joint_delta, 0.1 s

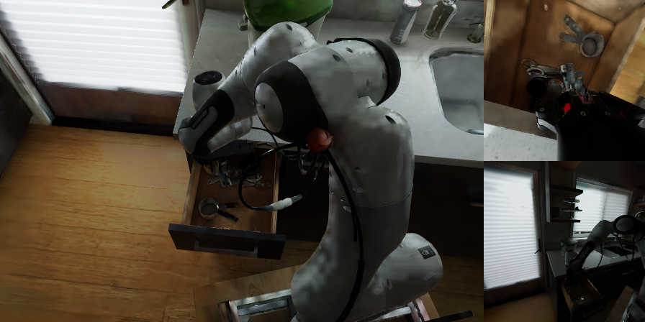R joints 7 27 13 -127 -6 149 22, 483 200 -77, -10 2 -99, -3 100 2, 17. Camera -125 238 881, 54 -11 -84, -19 -98 1

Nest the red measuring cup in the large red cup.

R518507482488484538532483
